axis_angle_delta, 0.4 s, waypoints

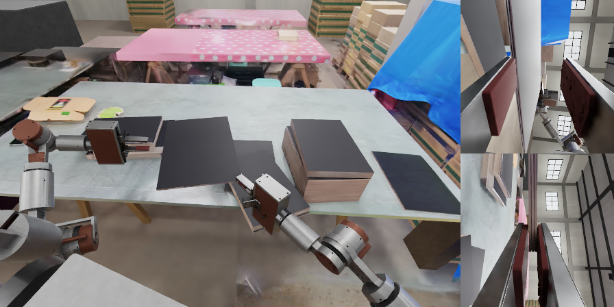R 484 150 286, 52 85 -1, 1 1 100, 5. L 498 503 312, 46 -88 -11, 4 -10 99, 31. Base. Head 21 41. Camera 56 23 776, 71 27 -65, 36 -93 0

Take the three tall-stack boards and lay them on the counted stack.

right position: 0.0 0.0 0.0; rotation: -0.91 0.28 -0.29 0.1; gripper: 0.0
left position: 1.6 -3.3 -3.4; rotation: -0.95 -0.31 0.03 6.4; gripper: 3.2
base: 0.0 0.0 0.0
head: -0.1 -0.1
